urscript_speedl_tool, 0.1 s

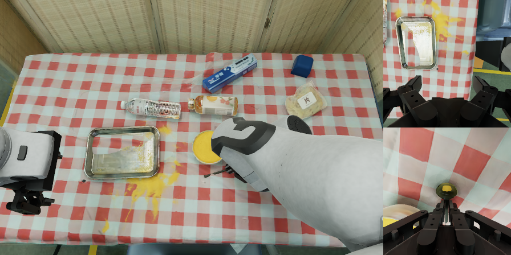R 106 820 190, -34 94 -4, 29 6 -96, 6. L -302 526 102, 1 100 1, 1 1 -100, 85. Camera 845, -2 93 38, 100 2 0

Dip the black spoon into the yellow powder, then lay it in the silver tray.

speedl(in_tool([-0.011, -0.002, -0.053, 0.00, 0.00, 0.00]), a=5) # right
rq_move(255) # right
speedl(in_tool([0.000, 0.000, 0.000, 0.00, 0.00, 0.00]), a=5) # left
rq_move(0) # left
